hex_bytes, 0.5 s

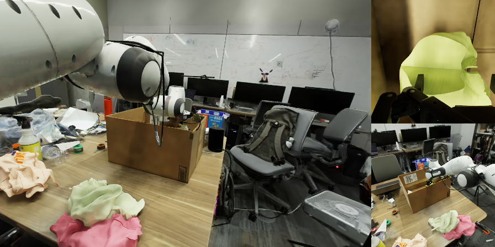R -23 363 830, 6 98 18, -96 1 28, 83. Camera 464, 2 26 96, 100 -9 0

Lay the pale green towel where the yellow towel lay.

76B80130E7FB7AA7FC000
